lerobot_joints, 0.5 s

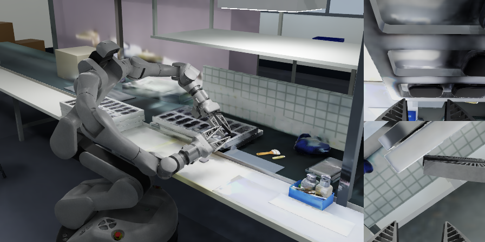R joints 28 -60 -123 -96 -57 -29 -50, 601 -35 164, 48 85 20, -75 28 60, 52. L joints -14 62 60 -131 60 -40 -58, 589 70 127, 69 -29 -66, 40 92 1, 43. Camera 974 -1606 810, -32 88 -34, 94 34 0
{"right_j1.pos": 28.2, "right_j2.pos": -60.1, "right_j3.pos": -122.5, "right_j4.pos": -95.5, "right_j5.pos": -56.6, "right_j6.pos": -28.9, "right_j7.pos": -50.1, "right_grip.pos": 43, "left_j1.pos": -14.2, "left_j2.pos": 61.9, "left_j3.pos": 60.2, "left_j4.pos": -130.8, "left_j5.pos": 60.0, "left_j6.pos": -40.3, "left_j7.pos": -58.5, "left_grip.pos": 36}

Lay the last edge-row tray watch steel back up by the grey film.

{"right_j1.pos": 28.2, "right_j2.pos": -60.1, "right_j3.pos": -122.5, "right_j4.pos": -95.5, "right_j5.pos": -56.6, "right_j6.pos": -28.9, "right_j7.pos": -50.1, "right_grip.pos": 44, "left_j1.pos": -13.4, "left_j2.pos": 61.9, "left_j3.pos": 60.5, "left_j4.pos": -130.6, "left_j5.pos": 61.4, "left_j6.pos": -40.0, "left_j7.pos": -57.7, "left_grip.pos": 37}
